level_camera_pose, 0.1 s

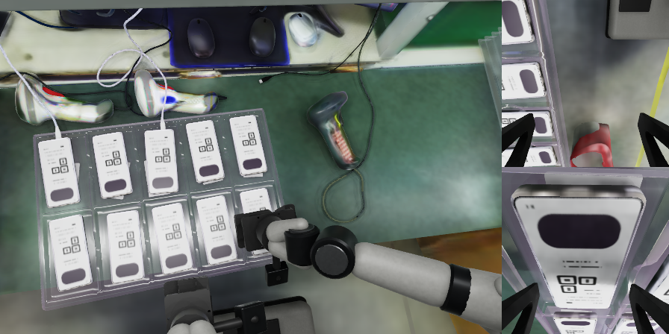R 132 741 86, -7 93 36, -98 1 -21, 75. L -4 637 -94, -2 100 2, 15 2 -99, 89. Camera 772, 15 96 26, 99 -15 0
R533685272493593536402501479075 L499659227498600502515502401089

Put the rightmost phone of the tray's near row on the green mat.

R533687270493594534402500480076
